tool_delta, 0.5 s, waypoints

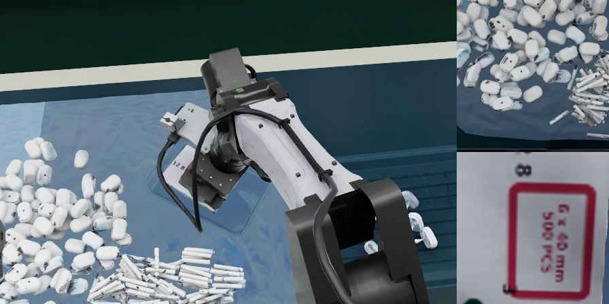R -21 763 411, -25 95 16, 55 0 84, 87. L -260 493 196, -4 90 44, 100 0 9, 94. Camera 805, 0 86 51, 100 0 0

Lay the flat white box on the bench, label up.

R490498522500499501499
